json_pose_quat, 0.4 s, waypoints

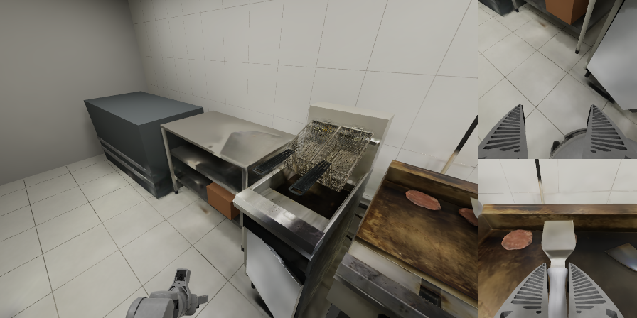R 475 -851 112, 64 -47 -60, -62 -79 -4, 37. L 428 218 -224, 47 -1 -88, -1 -100 0, 119. Base. Camera 47 25 637, 86 1 -50, 1 -100 0
{"right": {"position": [0.475, -0.851, 0.112], "rotation": [0.128, 0.843, -0.302, 0.426], "gripper": 0.037}, "left": {"position": [0.428, 0.218, -0.224], "rotation": [0.001, 0.970, -0.007, 0.244], "gripper": 0.119}, "base": [0.000, 0.000, 0.000]}

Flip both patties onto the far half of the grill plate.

{"right": {"position": [0.437, -0.779, 0.099], "rotation": [0.094, 0.864, -0.229, 0.439], "gripper": 0.000}}
